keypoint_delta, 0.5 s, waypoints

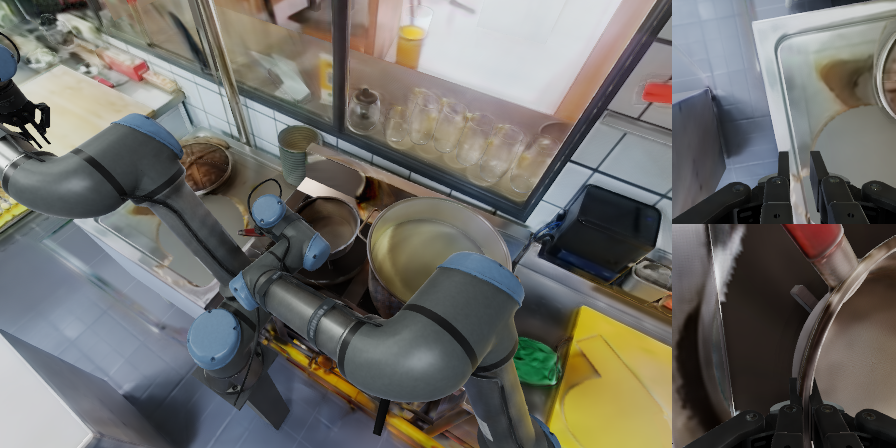R -97 920 579, 17 95 27, 52 -31 79, 5. L -786 653 750, 0 100 0, 66 0 75, 16. Camera 1006, 0 81 59, 100 0 0

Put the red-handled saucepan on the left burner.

R501504500505498504499502496 L501500499496499498502499504
